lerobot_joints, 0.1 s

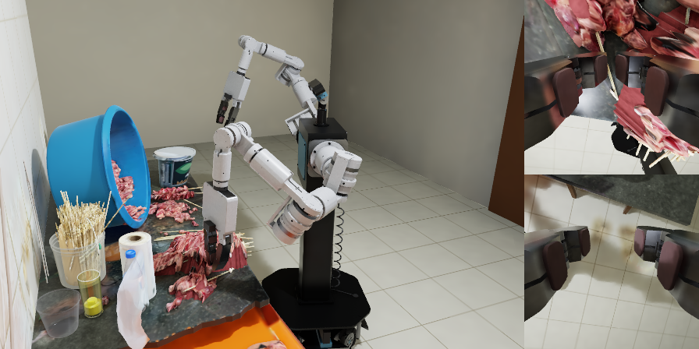R joints 63 44 140 73 -58 92 -14, 446 -468 1037, 34 5 -94, 49 -86 13, 73. L joints -17 31 -19 -87 -96 119 -62, 459 628 820, 9 0 -100, 48 -88 5, 23. Torso joints 56. Base. Head 0 30. Camera 382 1985 1640, -6 -94 -34, -100 6 0
{"right_j1.pos": 62.6, "right_j2.pos": 44.1, "right_j3.pos": 140.3, "right_j4.pos": 73.1, "right_j5.pos": -58.4, "right_j6.pos": 91.6, "right_j7.pos": -14.4, "right_grip.pos": 72, "left_j1.pos": -16.8, "left_j2.pos": 31.1, "left_j3.pos": -19.2, "left_j4.pos": -87.1, "left_j5.pos": -95.8, "left_j6.pos": 119.0, "left_j7.pos": -61.6, "left_grip.pos": 23, "t1.pos": 56.2, "forward.pos": 0.0, "left.pos": 0.0, "turn_left.pos": 0.0, "pan.pos": 0.0, "tilt.pos": 30.0}

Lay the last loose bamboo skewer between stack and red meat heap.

{"right_j1.pos": 62.6, "right_j2.pos": 44.1, "right_j3.pos": 140.3, "right_j4.pos": 73.2, "right_j5.pos": -58.4, "right_j6.pos": 91.5, "right_j7.pos": -14.4, "right_grip.pos": 70, "left_j1.pos": -17.5, "left_j2.pos": 31.9, "left_j3.pos": -17.8, "left_j4.pos": -86.3, "left_j5.pos": -96.7, "left_j6.pos": 119.8, "left_j7.pos": -70.2, "left_grip.pos": 21, "t1.pos": 56.2, "forward.pos": 0.0, "left.pos": 0.0, "turn_left.pos": 0.0, "pan.pos": -0.1, "tilt.pos": 30.1}
